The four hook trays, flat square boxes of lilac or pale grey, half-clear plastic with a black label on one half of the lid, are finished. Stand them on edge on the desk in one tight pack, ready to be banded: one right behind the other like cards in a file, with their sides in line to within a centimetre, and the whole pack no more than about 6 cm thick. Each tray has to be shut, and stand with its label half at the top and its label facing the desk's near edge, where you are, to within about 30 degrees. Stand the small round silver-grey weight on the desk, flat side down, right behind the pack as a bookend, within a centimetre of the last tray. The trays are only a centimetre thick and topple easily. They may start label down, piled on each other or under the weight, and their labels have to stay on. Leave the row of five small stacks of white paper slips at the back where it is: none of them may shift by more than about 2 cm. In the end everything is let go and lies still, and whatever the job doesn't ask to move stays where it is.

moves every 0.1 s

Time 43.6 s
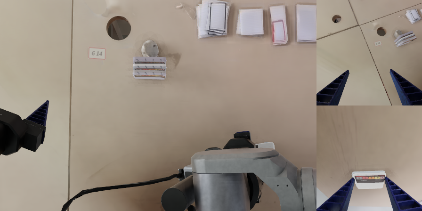C586 R549679232534594504488500599064e576580226 L447634265520581556594501465088e382585189

R500500500500500500460
R501500500500500500460
R501500500500500500460
R500487500
R498474501501501501490
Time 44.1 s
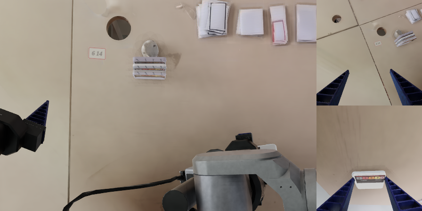C586 R549676231534594503488501599064e578579226 L447634265520581556594501465088e382585189

R482471512511511511490
R468474519519521520490
R462479520522524524490
R461483519522524525490
R462487517522524525490
